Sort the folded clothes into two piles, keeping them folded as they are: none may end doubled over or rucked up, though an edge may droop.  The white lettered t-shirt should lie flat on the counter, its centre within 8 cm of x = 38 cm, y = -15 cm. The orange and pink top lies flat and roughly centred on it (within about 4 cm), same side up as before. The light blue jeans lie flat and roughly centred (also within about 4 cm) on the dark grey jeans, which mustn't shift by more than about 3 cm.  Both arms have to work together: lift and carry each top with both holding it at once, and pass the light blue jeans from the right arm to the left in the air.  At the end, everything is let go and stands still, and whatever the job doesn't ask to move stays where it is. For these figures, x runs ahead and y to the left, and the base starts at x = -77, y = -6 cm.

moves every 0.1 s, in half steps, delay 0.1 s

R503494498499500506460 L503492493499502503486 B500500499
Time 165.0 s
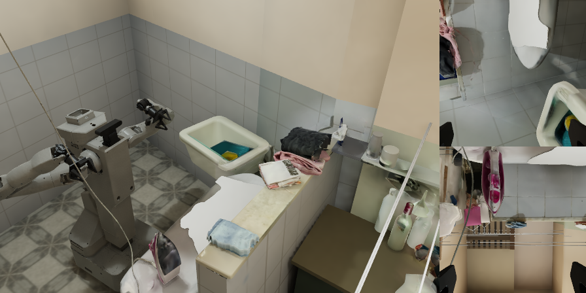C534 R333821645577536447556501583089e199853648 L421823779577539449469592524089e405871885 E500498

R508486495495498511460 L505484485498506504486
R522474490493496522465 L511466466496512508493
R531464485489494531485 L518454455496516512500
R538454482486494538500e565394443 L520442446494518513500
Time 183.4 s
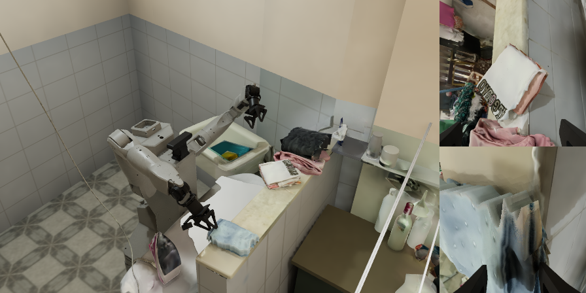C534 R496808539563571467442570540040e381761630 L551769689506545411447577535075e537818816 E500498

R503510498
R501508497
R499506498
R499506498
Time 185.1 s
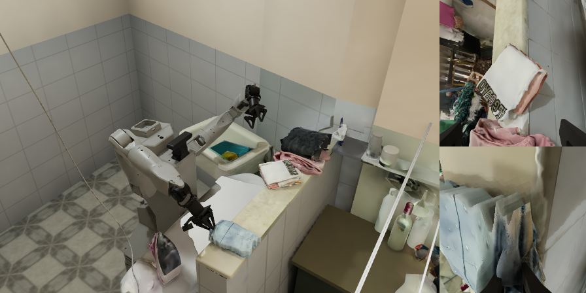C534 R496808539563570467442571540014e382761630 L551769689506545411447577535075e537818816 E500498

R503504501500500500487
R503504501
R503504501
R502506499
R500504500
R500500500
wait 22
R500498500 L499502496
R500492500 L497502492499500498500
R503474498 L492502481498500494500
R507458496 L489500473497498492500
R512432489 L483502464499498491500
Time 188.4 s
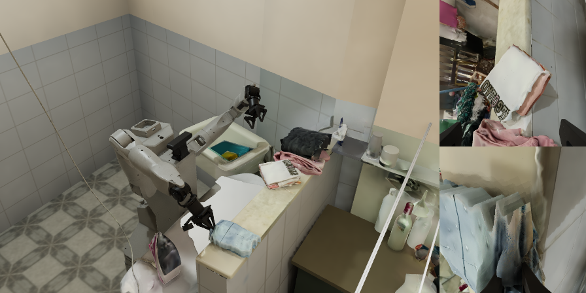C534 R496807539562572468440569541013e383761630 L551768687508544411448578534075e537818815 E500498

R518414488 L479502459499498491500
R515430490497500495490e524496510 L484500470497500492500
R514436493e527496511 L484500470497500492500
R515430494 L485500464497498492500
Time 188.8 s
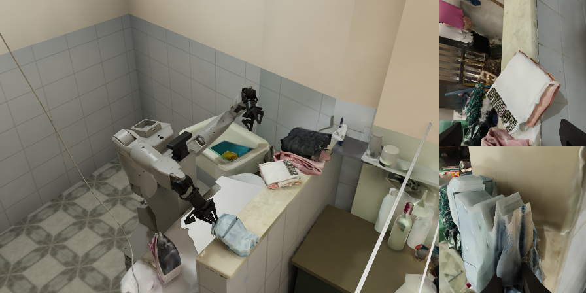C534 R498796537562572468441569541013e387761629 L548768680511542410452582532075e537815812 E500498

R518426490495500496490 L485500467497498492500
R520420501496498493490 L476500458498498489500
R522418512497496495490 L476498451497496488500
R522422512497496495490 L478500452497496488500
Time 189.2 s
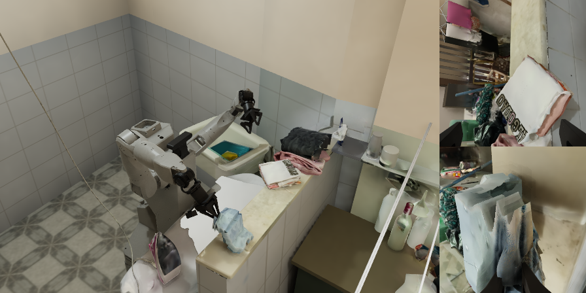C534 R501786536561573469440568541013e392760629 L545767674516538409456585528075e538812809 E500498

R526422521497492495490 L470502445497498488500
R527424533497490495490e541466542 L471498440495498486500
R527430533495492496490 L476498446497498488500
R529436550496490498490 L472498444498498487500
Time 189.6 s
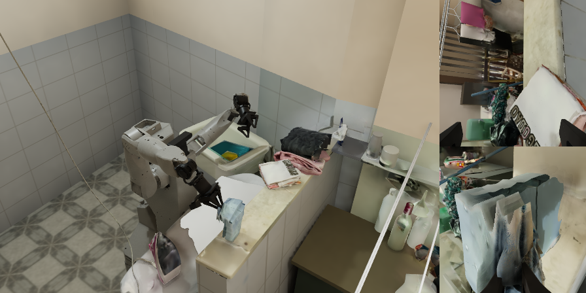C534 R505776539563572471439569538013e397758632 L541766663522533408463590524075e539808804 E500498

R529442567498488497490 L475486442495496486500
R521452563498488497490 L476490446497496488500
R520456566498488497490 L473496446498498489500
R524458571499486496490 L475494445497498488500
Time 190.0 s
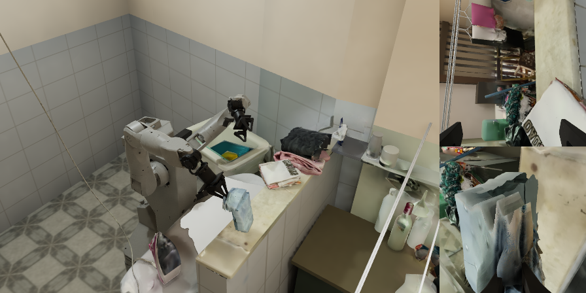C534 R509771548564572475436569534013e399753636 L537765654526528408470593520075e540801799 E500498

R521460570498488494490 L480492446497496488500
R523460574498488494490 L476498444497496488500
R522462575498486497490 L475496442495496486500
R521464570499486496490 L477496445497498488500
